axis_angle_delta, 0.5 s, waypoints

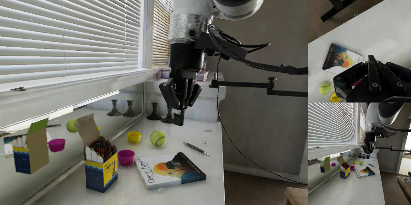R 489 -9 216, 4 10 -99, 51 86 10, 0. Camera 439 437 356, 23 -95 -22, -97 -25 4

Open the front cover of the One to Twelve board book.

position: 7.4 -16.7 -11.7; rotation: -0.29 0.04 -0.96 20.7; gripper: 0.0
